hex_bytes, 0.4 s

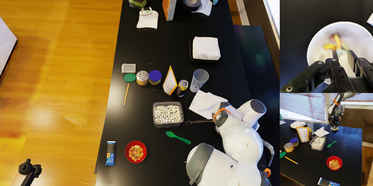R 507 1077 318, 1 100 1, 2 -1 100, 23. Camera 1138, 0 89 46, 100 0 0

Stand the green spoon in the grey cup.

9FD72D6AC7CD9A58BF8E7
